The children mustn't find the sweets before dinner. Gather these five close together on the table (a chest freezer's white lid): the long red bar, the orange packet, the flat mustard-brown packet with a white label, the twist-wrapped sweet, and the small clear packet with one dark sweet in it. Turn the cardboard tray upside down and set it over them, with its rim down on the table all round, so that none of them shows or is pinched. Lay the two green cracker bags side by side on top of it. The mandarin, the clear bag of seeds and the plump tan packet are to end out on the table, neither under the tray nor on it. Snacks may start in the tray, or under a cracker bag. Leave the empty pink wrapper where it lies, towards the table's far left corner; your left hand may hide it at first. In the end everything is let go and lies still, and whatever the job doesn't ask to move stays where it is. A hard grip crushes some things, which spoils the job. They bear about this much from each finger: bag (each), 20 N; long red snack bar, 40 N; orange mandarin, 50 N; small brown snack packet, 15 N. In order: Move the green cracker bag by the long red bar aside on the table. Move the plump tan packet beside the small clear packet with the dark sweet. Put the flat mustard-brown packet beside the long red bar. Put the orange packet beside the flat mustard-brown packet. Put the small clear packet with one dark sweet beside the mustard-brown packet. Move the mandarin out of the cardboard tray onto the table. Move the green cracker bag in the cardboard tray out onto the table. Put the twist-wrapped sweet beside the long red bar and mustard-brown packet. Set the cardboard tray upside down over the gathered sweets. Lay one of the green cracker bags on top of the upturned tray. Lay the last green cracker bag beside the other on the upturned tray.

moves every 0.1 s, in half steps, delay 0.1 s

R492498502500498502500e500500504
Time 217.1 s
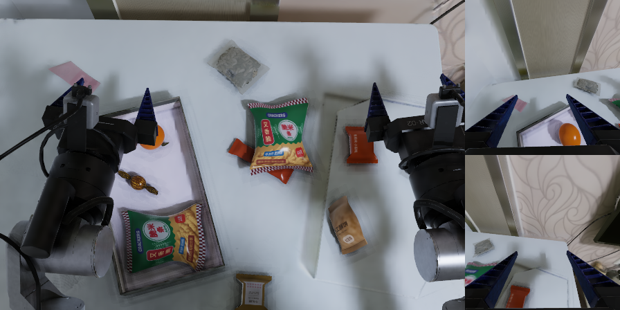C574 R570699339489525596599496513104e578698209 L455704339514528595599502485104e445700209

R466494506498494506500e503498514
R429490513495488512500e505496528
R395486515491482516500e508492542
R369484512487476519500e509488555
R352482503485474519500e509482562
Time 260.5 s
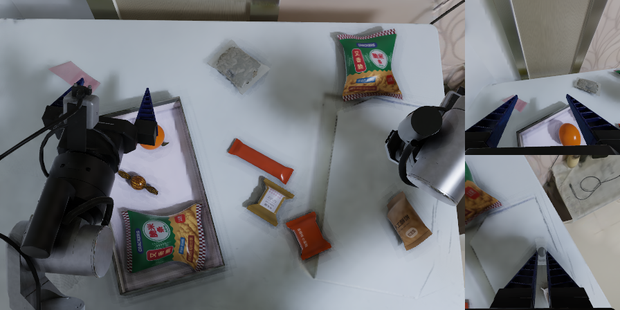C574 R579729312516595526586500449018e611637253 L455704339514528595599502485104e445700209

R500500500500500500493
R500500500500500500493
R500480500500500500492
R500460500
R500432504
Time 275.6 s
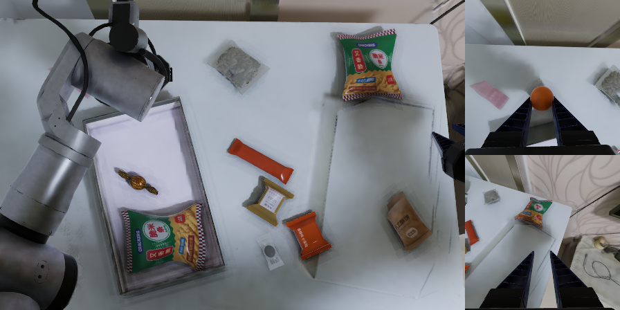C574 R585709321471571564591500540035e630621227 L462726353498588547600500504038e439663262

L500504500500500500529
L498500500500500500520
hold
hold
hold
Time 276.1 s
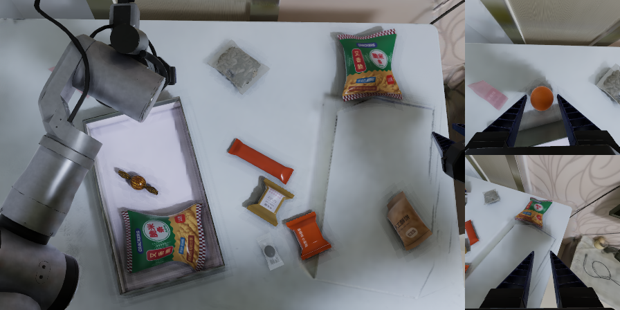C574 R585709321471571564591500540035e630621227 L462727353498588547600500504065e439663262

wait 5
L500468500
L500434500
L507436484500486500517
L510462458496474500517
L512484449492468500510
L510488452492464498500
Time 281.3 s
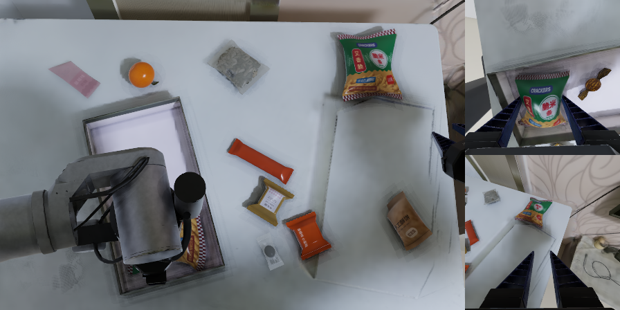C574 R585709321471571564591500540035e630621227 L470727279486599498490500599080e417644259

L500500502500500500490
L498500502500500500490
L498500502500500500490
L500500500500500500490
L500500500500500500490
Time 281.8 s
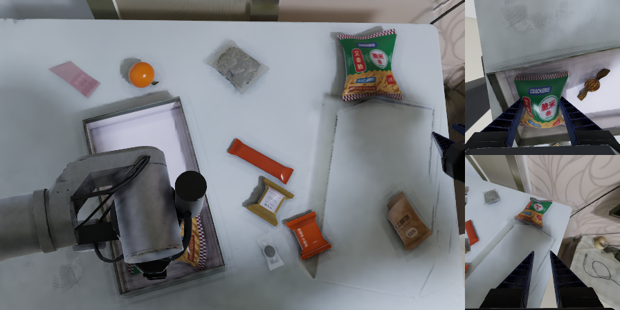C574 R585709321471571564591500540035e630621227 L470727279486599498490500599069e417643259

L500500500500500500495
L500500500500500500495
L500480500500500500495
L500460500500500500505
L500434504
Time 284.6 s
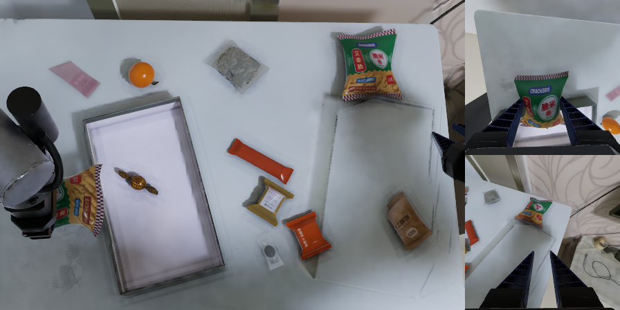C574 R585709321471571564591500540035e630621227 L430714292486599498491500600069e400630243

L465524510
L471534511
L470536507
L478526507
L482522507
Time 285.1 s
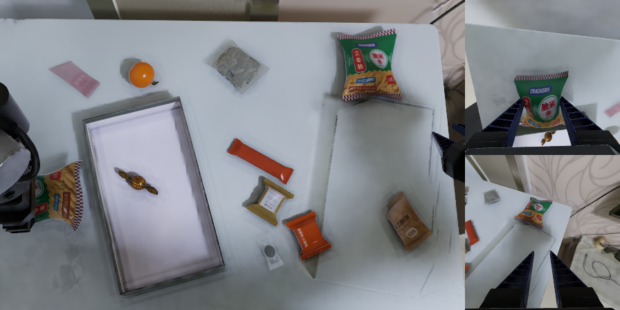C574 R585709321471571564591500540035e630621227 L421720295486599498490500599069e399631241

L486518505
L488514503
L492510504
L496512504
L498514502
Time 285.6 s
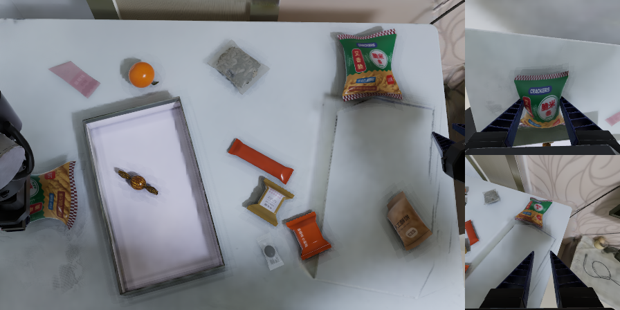C574 R585709321471571564591500540035e630621227 L418724296486599498489500599069e399633241

L500516500
L500514500
L500510500500500500524
L498504502500500500524
L498502502500500500515
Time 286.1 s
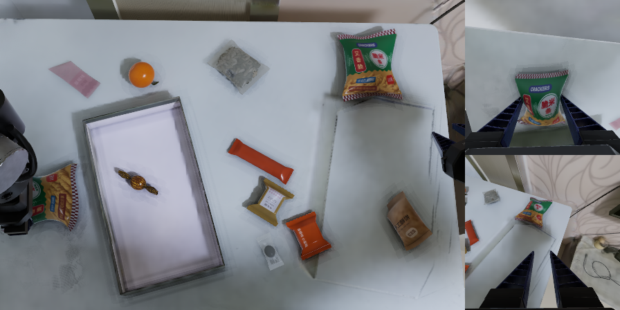C574 R585709321471571564591500540035e630621227 L418727296486599498490501599083e399634242

hold
hold
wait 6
L500462500
L500422500
L528402509504514500495
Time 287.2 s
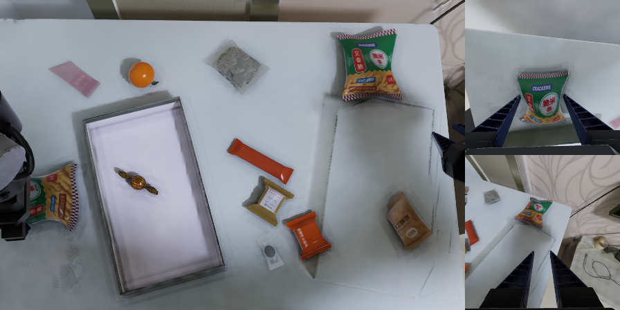C574 R585709321471571564591500540035e630621227 L418725295486599497489502599091e399634242

L557408513502530500495
L574440511500530500490
L573468513502524500490
L574482509500522500490
L544486508500512500490
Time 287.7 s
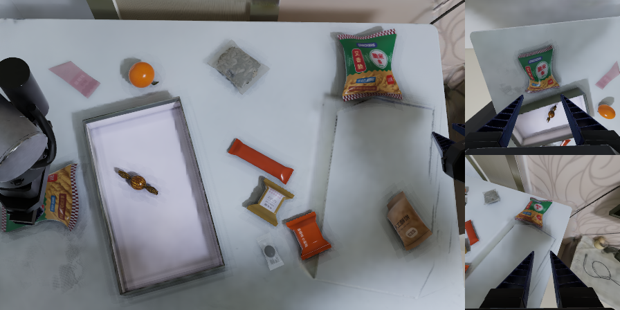C574 R585709321471571564591500540035e630621227 L430708298486599501508501600080e401628245

L546494508502512500490
L558500509502516500490
L576504510500520498490
L544502506500512500490
L542506508500512502490
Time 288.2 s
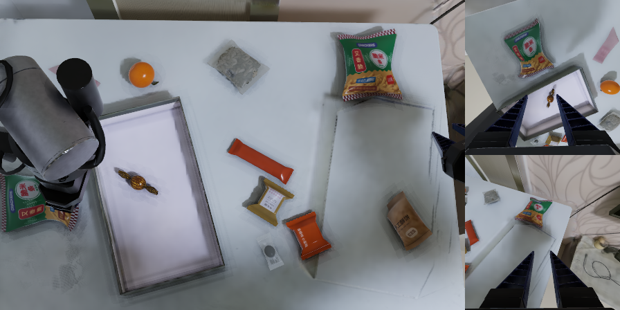C574 R585709321471571564591500540035e630621227 L446707300487599503523500597060e408631253

L548510508500514502492
L556510507500516500495
L540508506500512500500
L526504505500508500500
L518506505500510500500
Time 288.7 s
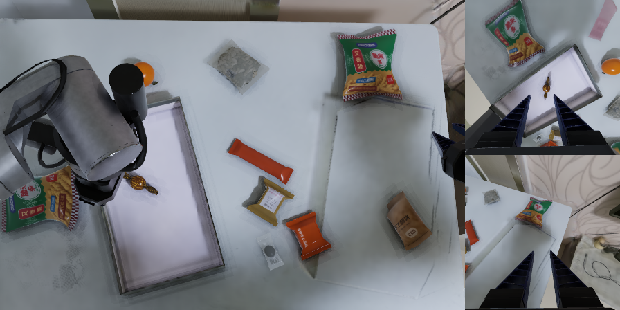C574 R585709321471571564591500540035e630621227 L458710302487599504534500594050e415633258

L518508505500512500500
L518510503500512500500
L514508505502510500500
L512506503502508500500e510492506
L514506501500508500500e510490506
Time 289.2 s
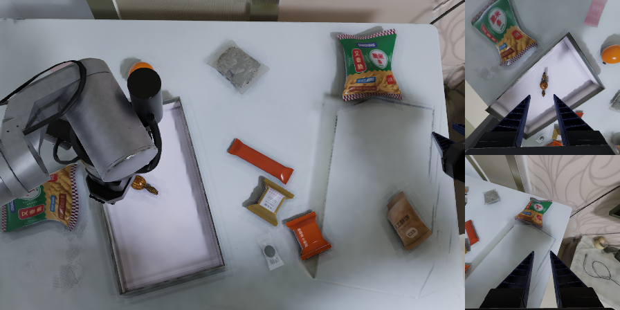C574 R585709321471571564591500540035e630621227 L462712303488599506542500591050e417635260

L512504503500508502500
L512504503500506500500
L506502502
hold
hold
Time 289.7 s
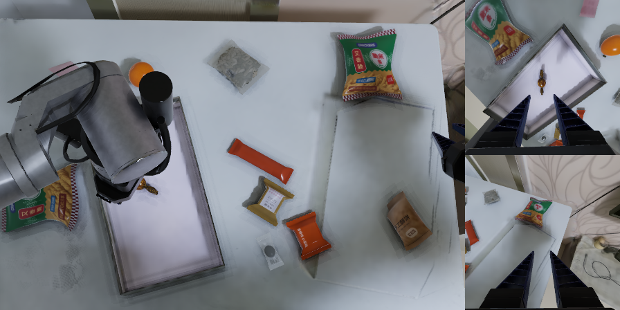C574 R585709321471571564591500540035e630621227 L464713303488599506547500588050e419634261

hold
L494528502500504500500
L490558504500506500500
L488554497
L494544498
L500542500
L500538496
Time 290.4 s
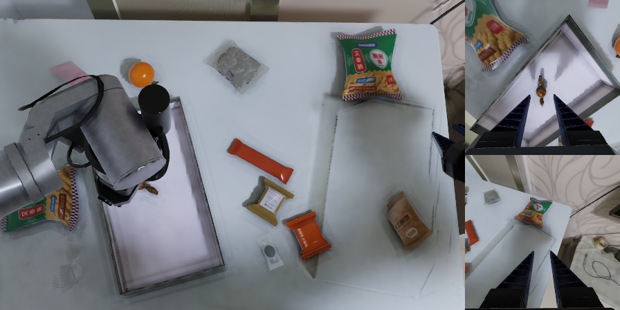C574 R585709321471571564591500540035e630621227 L463724304488599507549500587050e419639261

L498526498
L498512500500500500492
L500504500500500500492
L500500502500500500484
L500500500500500500484
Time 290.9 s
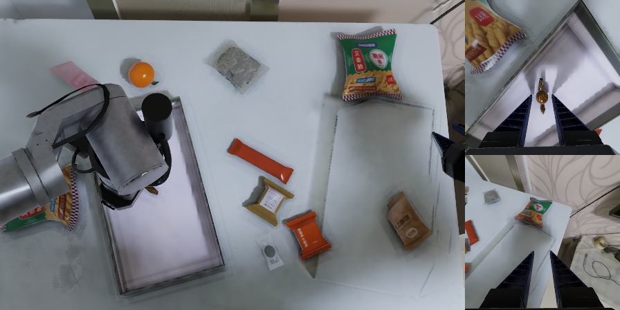C574 R585709321471571564591500540035e630621227 L463728303488599507549500587043e420641261

L500498500500500500484
L500498500500500500484
L500500500500500500484
L500500500500500500486
L500500500500500500492
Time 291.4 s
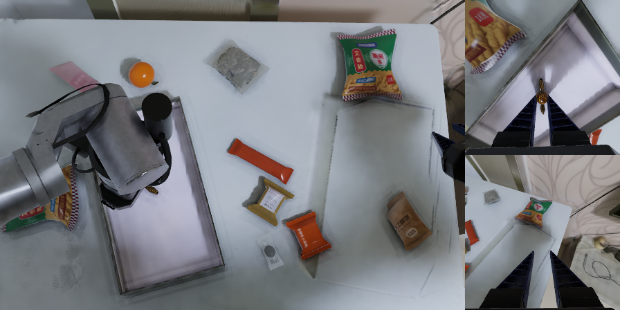C574 R585709321471571564591500540035e630621227 L463729303488599507549500587022e420641261

L500500500500500500492
L500480500500500500492
L500460500
L502432502
L502418502
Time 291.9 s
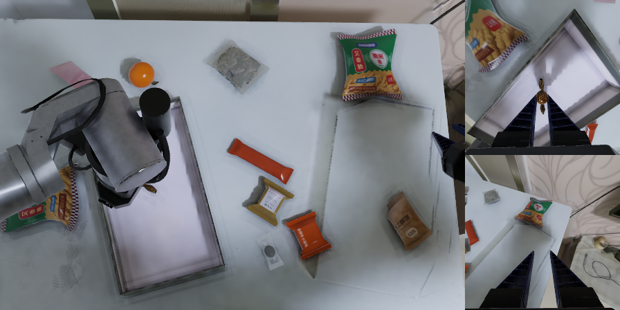C574 R585709321471571564591500540035e630621227 L462723303488599506549501587022e419639261

L502446504e496486498
L500482504e498504500
L500504496
hold
hold
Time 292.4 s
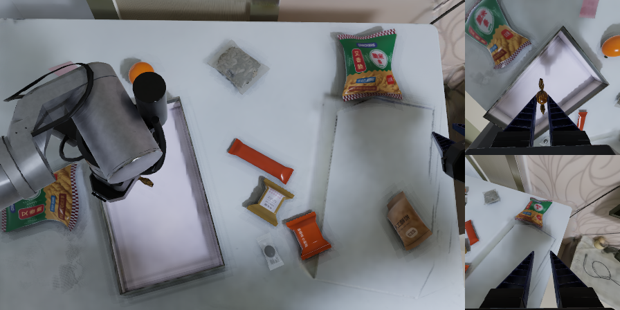C574 R585709321471571564591500540035e630621227 L462715303488599507549500587022e419636261

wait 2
L526484501500518500490
L552468504500534500490
L570464507502532500490
L570472507502524500490
L570476505500524500490
L544484504500516500490
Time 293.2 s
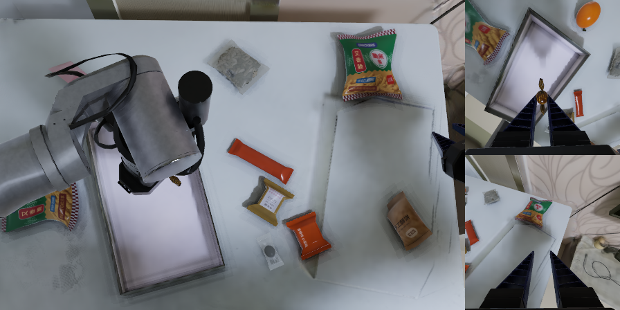C574 R585709321471571564591500540035e630621227 L477709304490599510569500573022e427635265

L546494506500514500490
L558500507500520500490
L574500505500524500490e561490519
L546498506500514500490e541484512
L542516506500514500490
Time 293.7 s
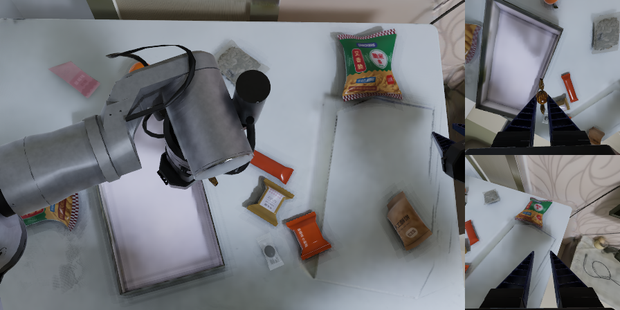C574 R585709321471571564591500540035e630621227 L491707305492599511580500560022e439634269

L546536506500520500490
L558546503500524500490
L534530504500514502490
L516534503500506500490
L506542504500504500490
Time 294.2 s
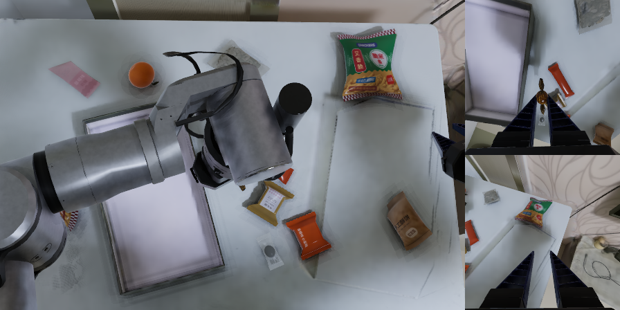C574 R585709321471571564591500540035e630621227 L502715306494599512588500547022e448637271

L506546498500504500490
L506536500500504500490
L504530502
L504524502500502500490
L502520500
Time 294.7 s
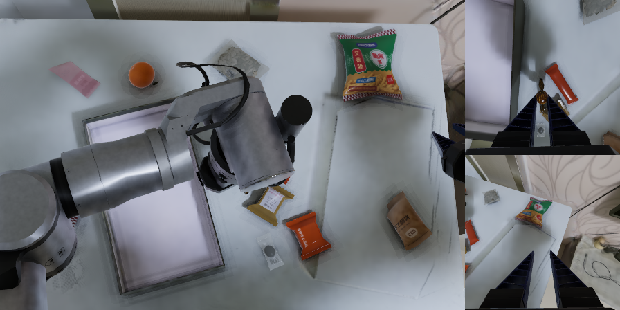C574 R585709321471571564591500540035e630621227 L504723306494599512590500545022e450641271

L502514500
L500512502
L500514502
L498516502
L498516500
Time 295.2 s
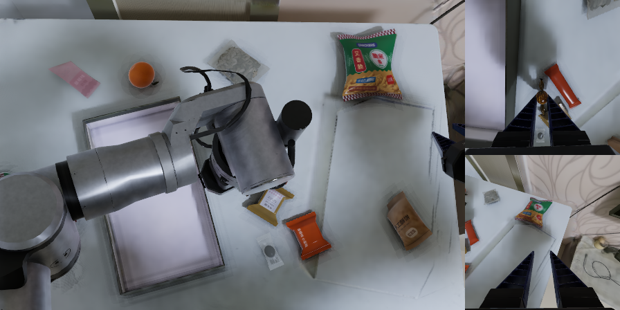C574 R585709321471571564591500540035e630621227 L504727306494599513590500544022e451643271

L498508502500502500517
L500504500500502500517
L500500502500500500512
hold
hold
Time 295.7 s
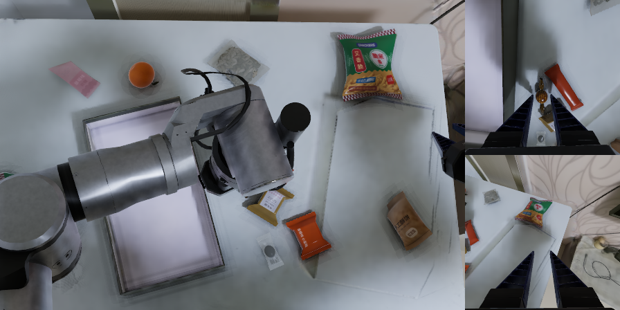C574 R585709321471571564591500540035e630621227 L504729306494599513590500543037e451644270

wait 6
L500474500
L500448500
L480420497502506500500
L458408492504514502500
L454438492504516502500
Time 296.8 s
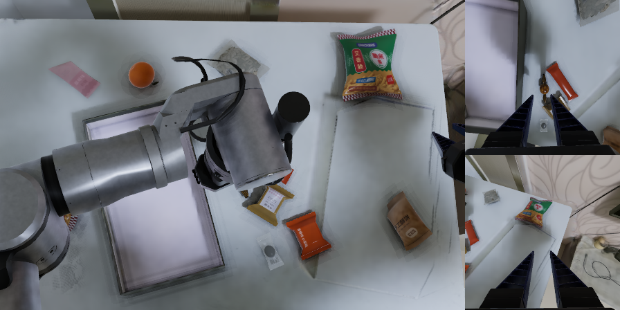C574 R585709321471571564591500540035e630621227 L501717305494599513591500541037e448639271

L466476490504514500500
L472498491502510500500
L478498495502508500500
L482498495
L484498495500504500500
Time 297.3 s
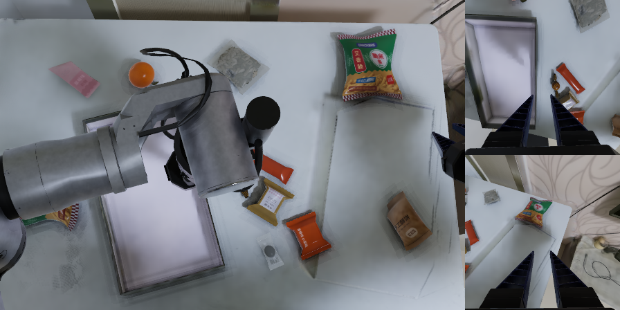C574 R585709321471571564591500540035e630621227 L493712304495599516595500532037e438634269

L486498497500506500500
L486498497
L486498495502504500500
L490500496
L496500498
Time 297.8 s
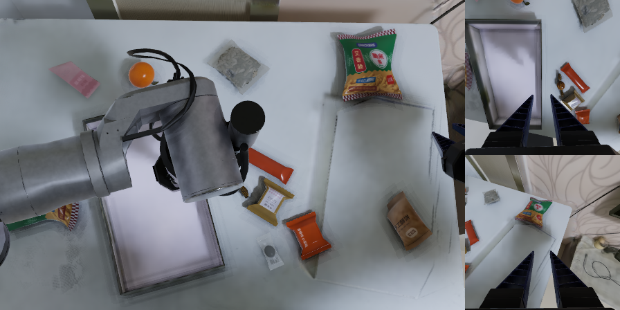C574 R585709321471571564591500540035e630621227 L490711303495598517596500528037e434634268

hold
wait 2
L496530506
L493558514
L492556508
L496544504
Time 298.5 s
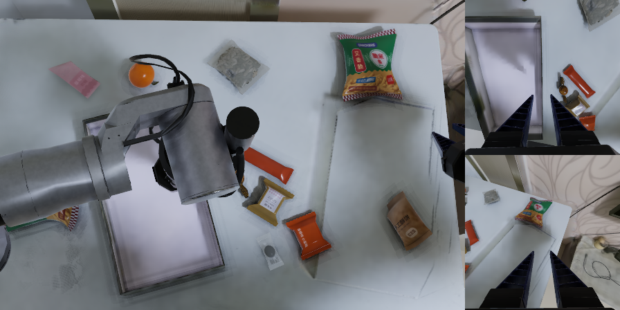C574 R585709321471571564591500540035e630621227 L489718304495598517596500527037e434637268

L500544500
L500540496
L498528498
L500512502500500500462
L500504500500502500462
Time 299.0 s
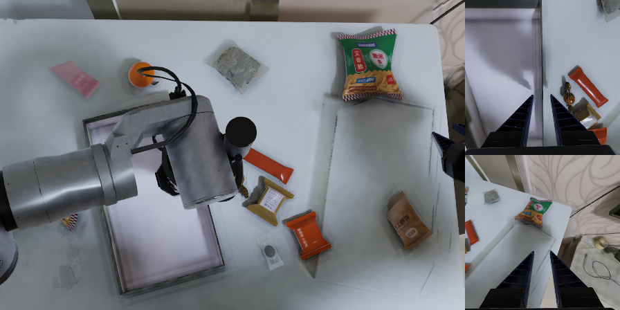C574 R585709321471571564591500540035e630621227 L489726305495598517596500527031e435641268

L500500500500502500476
hold
hold
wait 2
L500460500503500484497
L500418500507500468497
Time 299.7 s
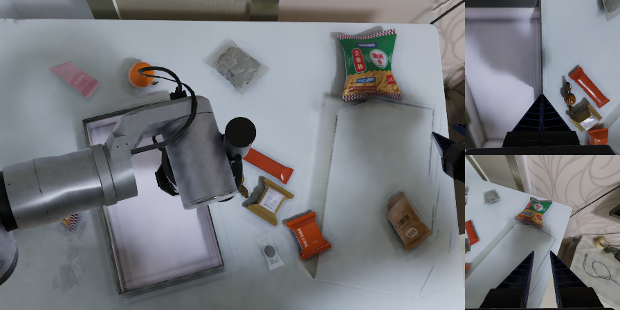C574 R585709321471571564591500540035e630621227 L489725304497598517596498527003e433641267

L502398504512498463497
L508404498512498463497e420484454
L506444498507500478497e455500472
L504484498502500494497
L504500498
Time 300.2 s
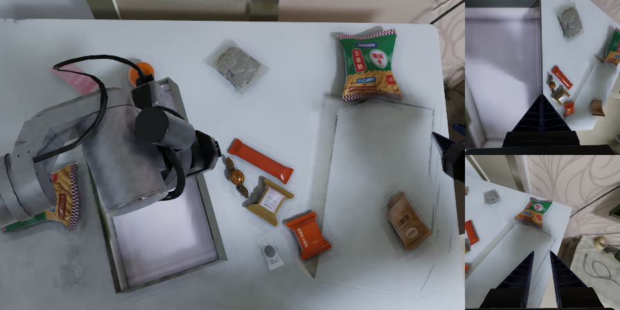C574 R585709321471571564591500540035e630621227 L489707305521595525592473527003e416635259

hold
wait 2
L514466503505500484497
L528434505509498468497
L540424508512496463497
L550434506512496463497
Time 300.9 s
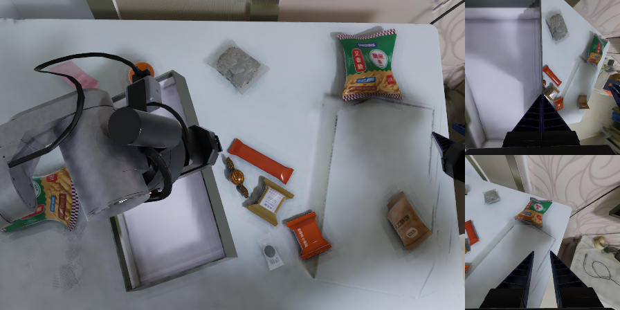C574 R585709321471571564591500540035e630621227 L492700306531591528589462527003e413634256

L562444507512496463497
L566452507512496465497
L568462505510496466497
L570468505509498468497e504542498
L550480502507500476497e506538500
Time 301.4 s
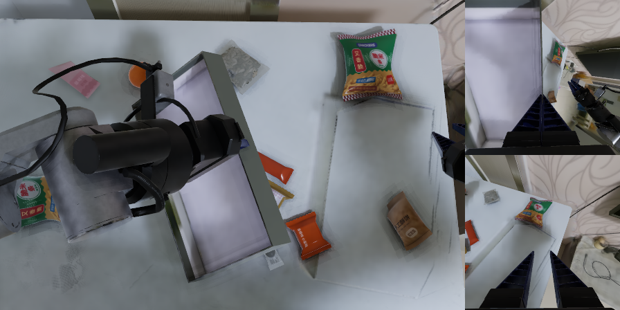C574 R585709321471571564591500540035e630621227 L507686308556573538570433524003e408636252

L552480502507498476497
L562476507509496472497
L554480499507500476497
L550484500507498476497
L564480505511496469497
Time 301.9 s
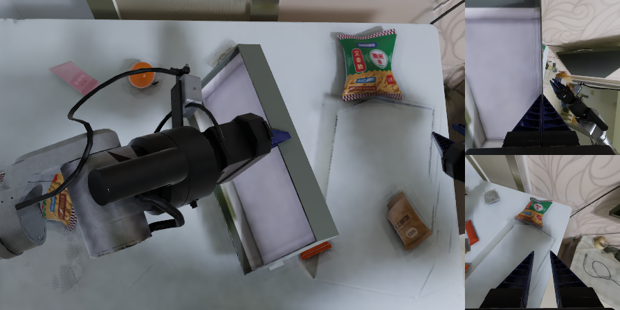C574 R585709321471571564591500540035e630621227 L522680310571554545552417519003e411647253

L550486496507500476497
L544490498507498476497
L554482505511496469497
L558492497512498465497
L546494502514496465497e546604454
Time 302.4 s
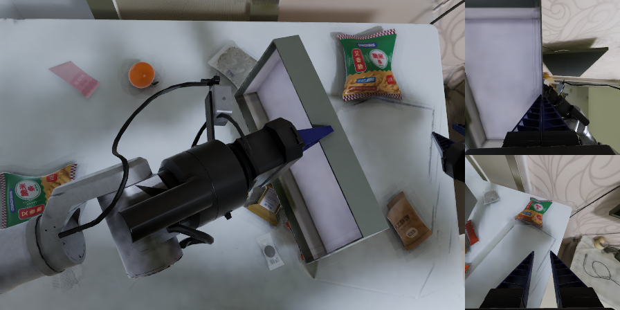C574 R585709321471571564591500540035e630621227 L535676310580533551531406512003e417662251

L532502499512496463497e543598440
L520508499512494463497
L508532500505496478497
L504542498500498490497
L502540500
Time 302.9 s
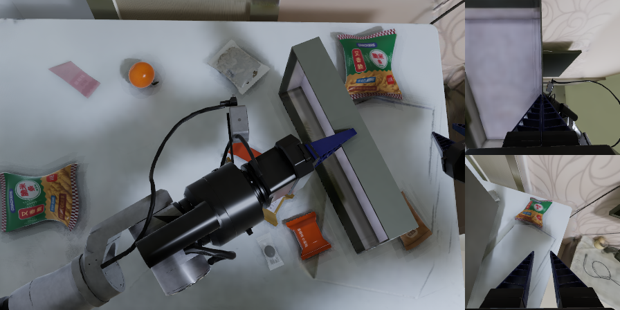C574 R585709321471571564591500540035e630621227 L543679310583502555502400501003e427683238

L504532498
L502524500500500498497
L504518500
L502516498500500498497
L502514498
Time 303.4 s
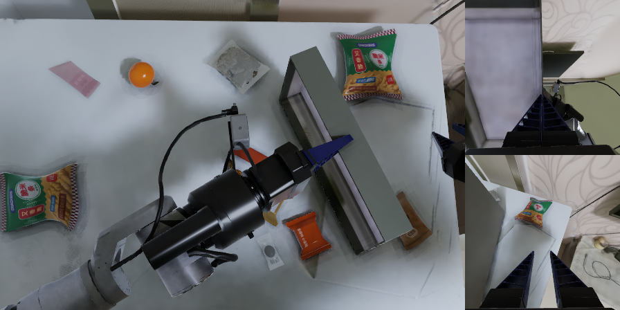C574 R585709321471571564591500540035e630621227 L544685311583501556501400501003e428685236

L500514498
L500514498
L500510500
L502508500
hold
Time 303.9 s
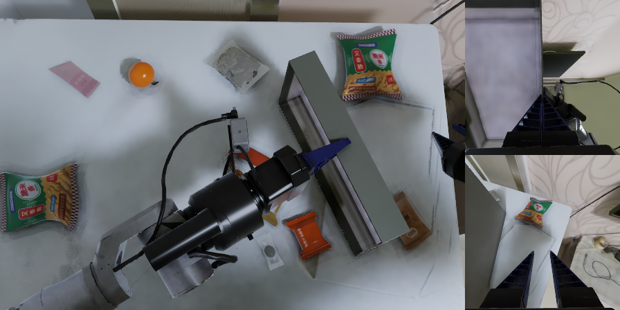C574 R585709321471571564591500540035e630621227 L544689310583501556500400500003e429686236

hold
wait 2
L500502498500500500523
L500502498500500500523
L500500500500500500517
hold
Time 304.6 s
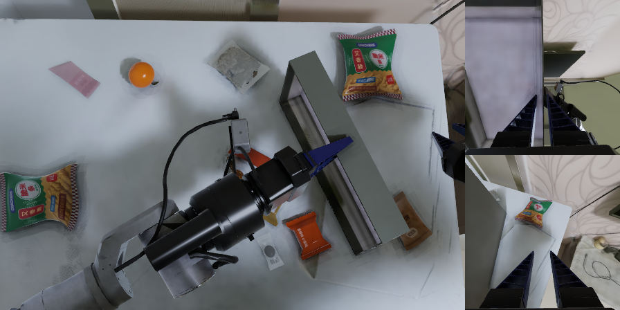C574 R585709321471571564591500540035e630621227 L544689310583500556500400500023e429686236

hold
hold
hold
L502500500493500514513
L504502502489500529513
L508490502488502533515
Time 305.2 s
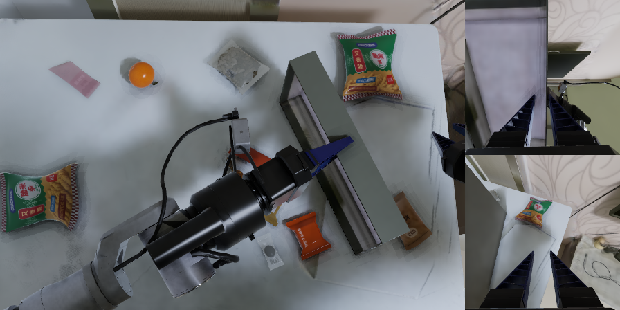C574 R585709321471571564591500540035e630621227 L544691311582509556508400504034e429684238

L508492502486502533509
L508496502486500533513
L508498502486500533509e526462553
L510498500486502533506
L510498502486502533500
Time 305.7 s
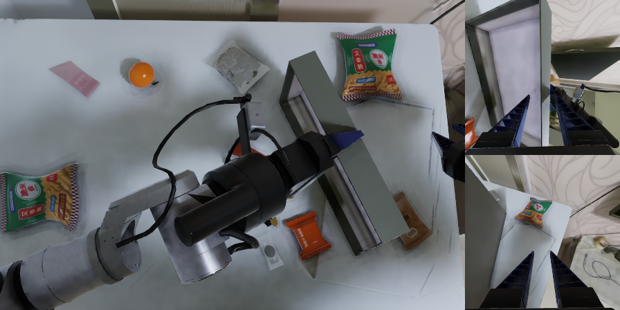C574 R585709321471571564591500540035e630621227 L545692311576539553536408517053e431676249

L506504504486500533500
L506508502486500533500
L506510502486500535500
L504510504486500535500
L486504497493500520500
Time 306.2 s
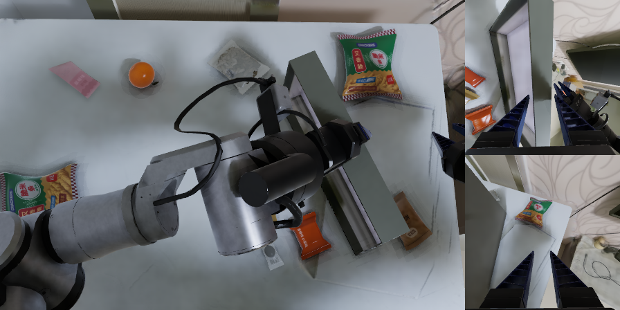C574 R585709321471571564591500540035e630621227 L547694311557569544564429529054e443662263

L467498488498500506500
L449506480
L447508475e451524478
L445518473e451528472
L443526473
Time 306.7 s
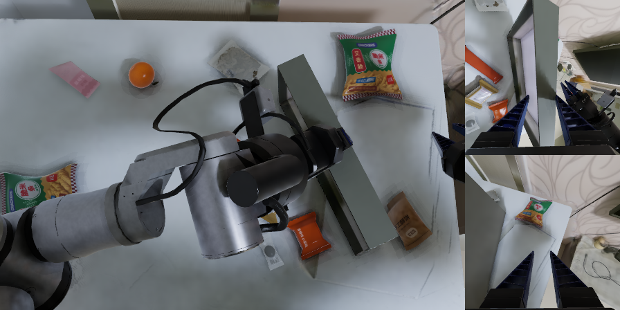C574 R585709321471571564591500540035e630621227 L538693308554572543567432529056e438661263

L441534473498498504512
L447524473500500500512
L449528474500500498519
L447536473500500500513
L453544476500500500520
